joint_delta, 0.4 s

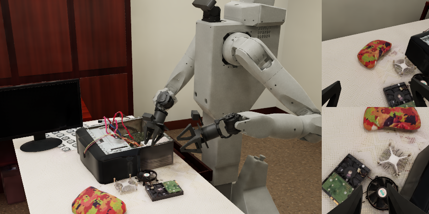R joints -34 -9 63 103 -78 -54 -59, 496 235 197, 52 43 -74, 63 -78 -1, 31. L joints -37 34 36 -127 39 33 21, 436 447 281, 90 -25 -36, -27 -96 0, 89. Torso joints -252. Base. Head 0 48. Camera 933 1581 881, -32 -88 -34, -94 34 0

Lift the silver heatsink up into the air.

R491532514416483500500501 L497500493504498490499500 T506 B500500500
